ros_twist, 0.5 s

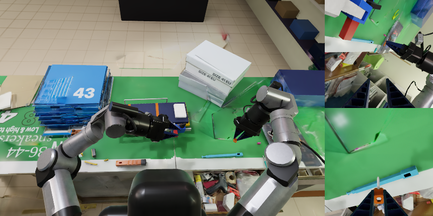R 407 -416 102, -5 21 -98, -47 -87 -16, 16. L 384 -109 214, 12 -85 -51, 53 -38 76, 25. Camera -5 -1 922, 59 -6 -81, -4 -100 4

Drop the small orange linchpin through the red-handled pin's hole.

right_twist: {linear: {x: -0.026, y: 0.238, z: 0.094}, angular: {x: 0.50, y: 0.25, z: -0.61}}
right_gripper: {position: 0.000}
left_twist: {linear: {x: -0.018, y: -0.110, z: -0.034}, angular: {x: 0.35, y: -0.68, z: -0.52}}
left_gripper: {position: 0.018}
